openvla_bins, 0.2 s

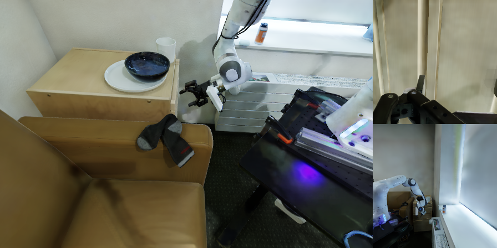R -12 -127 936, -87 33 37, -49 -61 -62, 88. Camera 484, 6 -69 -72

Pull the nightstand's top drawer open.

120 127 128 128 128 128 255
